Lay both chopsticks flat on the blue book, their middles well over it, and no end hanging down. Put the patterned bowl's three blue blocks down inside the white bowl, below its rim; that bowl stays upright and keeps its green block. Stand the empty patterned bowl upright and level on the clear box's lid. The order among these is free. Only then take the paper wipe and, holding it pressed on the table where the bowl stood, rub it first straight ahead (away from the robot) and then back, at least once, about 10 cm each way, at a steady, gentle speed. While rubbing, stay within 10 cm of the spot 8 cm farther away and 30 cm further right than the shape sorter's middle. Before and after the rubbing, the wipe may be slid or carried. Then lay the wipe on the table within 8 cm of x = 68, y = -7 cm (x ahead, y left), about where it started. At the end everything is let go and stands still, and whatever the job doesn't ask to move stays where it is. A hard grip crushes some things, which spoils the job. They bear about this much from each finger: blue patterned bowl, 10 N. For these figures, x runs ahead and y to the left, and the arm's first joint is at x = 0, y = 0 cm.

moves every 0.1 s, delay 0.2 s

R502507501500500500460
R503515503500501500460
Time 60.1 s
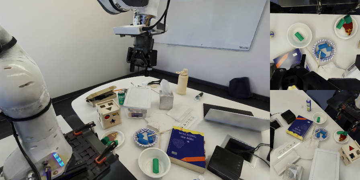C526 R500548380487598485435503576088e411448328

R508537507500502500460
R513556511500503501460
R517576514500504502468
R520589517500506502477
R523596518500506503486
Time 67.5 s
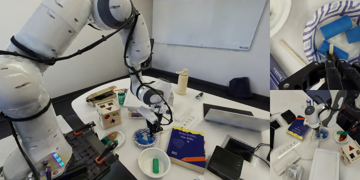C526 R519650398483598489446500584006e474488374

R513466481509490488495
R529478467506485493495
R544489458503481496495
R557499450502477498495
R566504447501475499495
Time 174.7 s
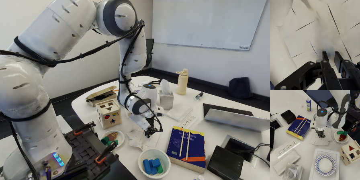C526 R515658406499600500434499575018e477494376

R521515523
R521515523
R521515524
R521515524
R520515523
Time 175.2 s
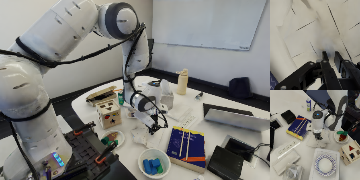C526 R521658412499600500434499575018e477496377

R518515522
R510514514
R501513506
R493513498
R489512492
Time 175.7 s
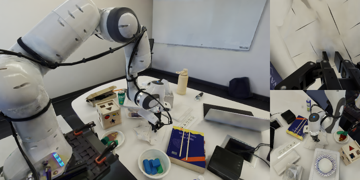C526 R527658417499600500433499574018e478499378

R485512488
R484510486
R485508485500502498490
R484505483500502498490
R482505480
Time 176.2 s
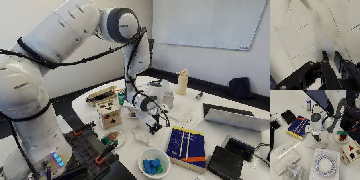C526 R523660414498600500433499574018e478498378

R481506478
R481506477
R481506477
R480506476
R480506476
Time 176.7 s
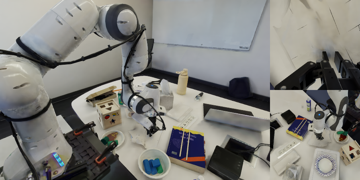C526 R517660409498600500434499575018e477496377

R480506476
R480506476
R482506477
R483506478
R488506483
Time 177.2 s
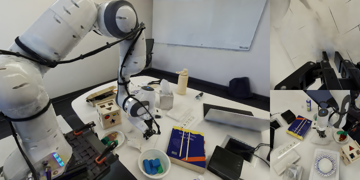C526 R511660403498600500434499576018e477495376

R492506487
R496506491
R498506493
R499506494
R500506494
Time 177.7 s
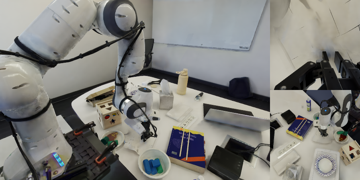C526 R507661400498600500435499576018e477494376

R500506494
R500506495
R501506497
R501506498
R501506499
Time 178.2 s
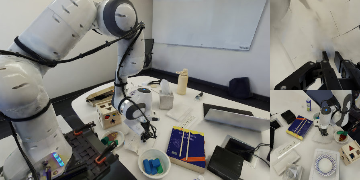C526 R507661398499600500435499576018e477494376

R501505499
R501505499
R501505499
R501505499
R501505499
R501505499
R501505499
R501505499
R504507502
R506509505
R510509509
R515509514
R519509518
R522509522
R526509526
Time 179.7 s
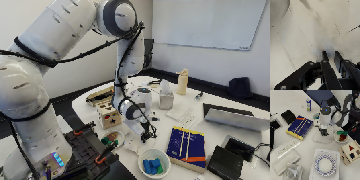C526 R507661398499600499434500575018e477494376

R526510527
R525510528
R525510528
R524510528
R524510529
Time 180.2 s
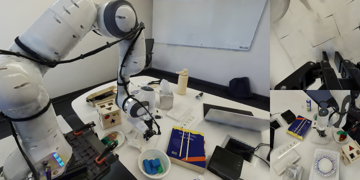C526 R512661402499600499434501575018e477495377

R523510529
R523510530
R523510530
R523511530
R522511530501503500490
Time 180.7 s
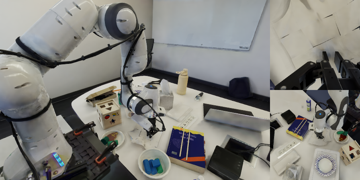C526 R518661407500600498433501574018e477496378

R522511530501503500490
R521511530502503500490
R520511529502503500490
R513509522502504501490
R506507516501504501490
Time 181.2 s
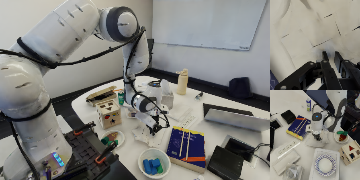C526 R523661412500600498432501574018e477498379

R499506509502504501490
R495505505502504501490
R491505501502504501490
R486505497502504501490
R482505492501504501490
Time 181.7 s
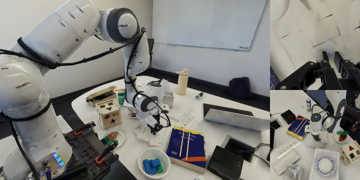C526 R525661413500600498432501574018e477499379

R478505488501504502490
R474505484500504503490
R471505481499504504490
R469505479499503504490
R469505478499503504490
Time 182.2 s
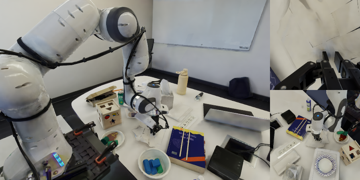C526 R523661412503600501433501574018e477498379

R469505477499503504490
R468505476499503504490
R469505476498503504490
R469505476498503504490
R469505476498502504490
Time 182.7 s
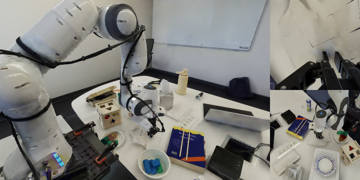C526 R518661407503600501433501574018e477497378

R469505477499502504490
R470505478499502504490
R471505478499502504490
R475505482498502504490
R479505486498501504490
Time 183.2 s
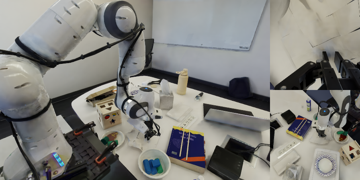C526 R513661402503600501434501575018e477495377

R482505490498501504490
R485505492498501504490
R486505492499501504490
R486505493499501504490
R486505493499501504490
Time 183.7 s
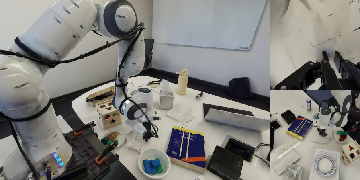C526 R511661400503600501434501575018e477495377

R486505493499501504490
R486505493499501504490
R486505493499501504490
R486505493499501504490
R486505493499501504490
R486505493499501504490
R486505493499501504490
R485504492499501504490
R484504491499501504490
R483503490499501504490
R482503489499501504490
R483503490499501504490
R484503491499501504490
R486502493499501503490
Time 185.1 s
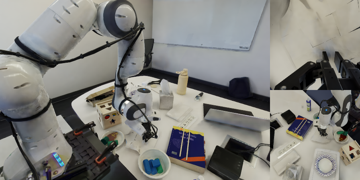C526 R510661399502600501434501575018e477494377

R486502493499501503490
R487502494499501503490
R487502494499501503490
R488502495499500503490
R488502495499500503490
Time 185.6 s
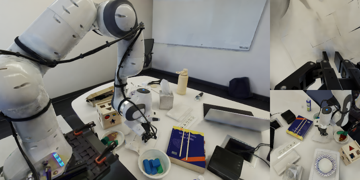C526 R509661398502600501435501576018e477494376

R488502495499500503490
R488502495499500503490
R489502495499500503490
R489502495499500503490
R489502495499500503490
R489502495499500503490
R489502495499500503490
R489502495499500503490
R491496498499500503490
R494490500499500503490
R503479510499500503490
R514468520499500503490
R532469538499500503490
R548472554
R557480565
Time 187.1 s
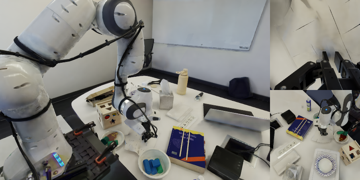C526 R510659399501600499434501576018e476493376

R561487569
R562495570
R562501571501503501490
R558506568502504501490
R553509564502504501490
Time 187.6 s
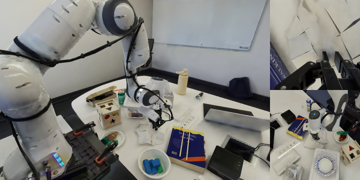C526 R529652416501600498432502574018e476495378

R540513554502504502490
R530516546502504502490
R520517537502504502490
R514516532502504502490
R510509526503504502490
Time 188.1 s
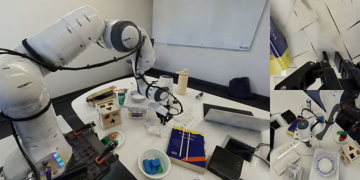C526 R544657431501600497432503573018e479508382

R507501522503504502490
R505499519503504502490
R503499517503504502490
R502499516503504502490
R502499516503504502490
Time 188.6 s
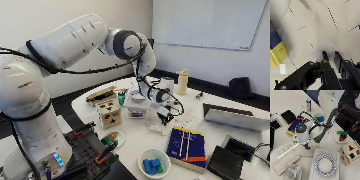C526 R547661435501600497432503573018e479515384

R501499514502504502490
R501499510502503501490
R500499506
hold
hold
